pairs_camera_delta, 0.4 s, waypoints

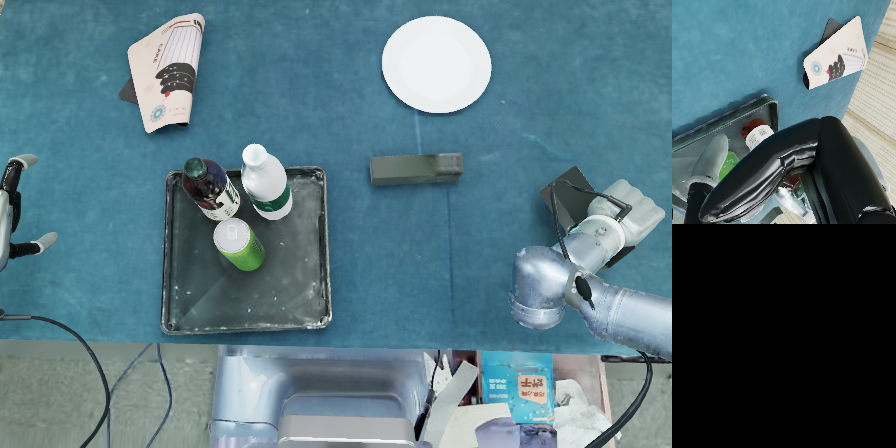R 404 -4 816, -26 -8 96, 78 -60 17, 59, tips -35 90 120, -48 139 134, -49 80 93, -60 80 76, -71 82 58. L -411 -31 707, 44 -35 83, -2 -93 -37, 99, tips 21 64 142, 33 153 149, 41 67 105, 50 71 82, 66 73 70. Camera 866, -1 -26 -97

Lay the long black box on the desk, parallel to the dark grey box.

R: position x=-101 y=+18 z=+6 rotation rx=+0.1 ry=-6.3 rz=-25.1 grip=-46 index index_x=+0 index_y=+0 index_z=+0
